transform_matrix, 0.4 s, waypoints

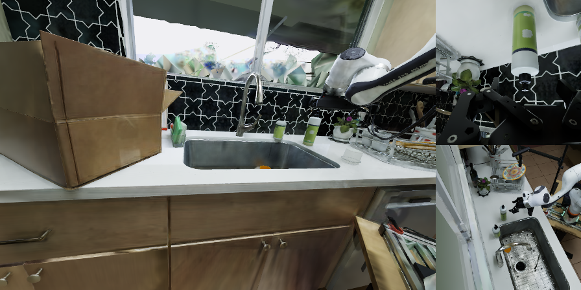R 519 392 464, 74 9 -66, -14 99 -1, 88. Camera -515 418 510, 81 49 -33, 54 -83 10
matrix: -0.654 -0.135 0.744 0.519 -0.097 0.991 0.094 0.392 -0.750 -0.011 -0.661 0.464; gripper: 0.088

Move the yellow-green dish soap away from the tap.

matrix: -0.666 -0.129 0.735 0.522 -0.088 0.992 0.095 0.399 -0.741 -0.001 -0.672 0.449
